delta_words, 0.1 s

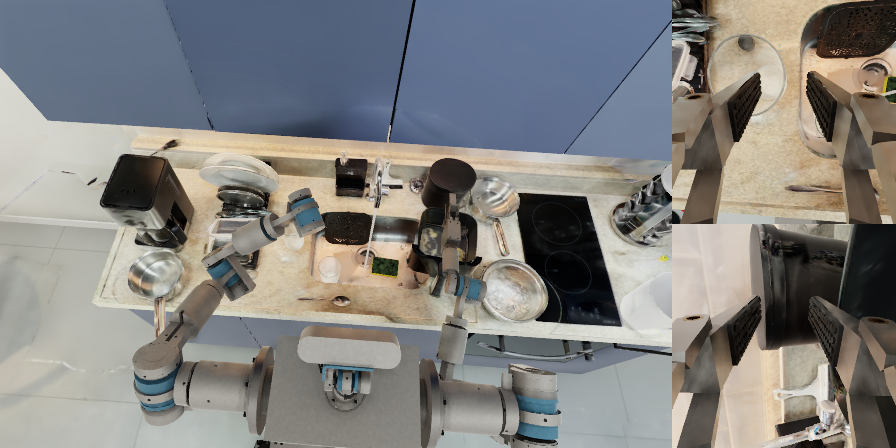R 402 1185 743, 20 27 94, -6 96 -26, 41. L -101 1169 645, -6 95 31, 100 8 -5, 39. Camera 1504, 1 88 48, 100 -1 0

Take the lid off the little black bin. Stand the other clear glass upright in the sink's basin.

R up 3 away 5 tipaway 1 tipright 1 open 1 L down 6 away 1 tipaway 0 open 1
